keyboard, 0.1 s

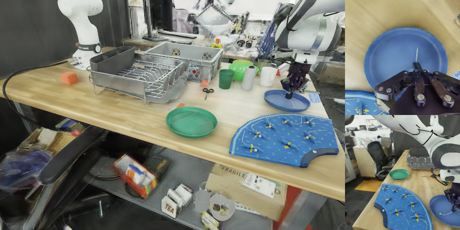R 524 387 773, 0 100 2, 95 -1 30, 1. Camera 414, 1 54 84, 100 -2 0

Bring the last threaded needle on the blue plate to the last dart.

> a1 r13 s4 q2 x1
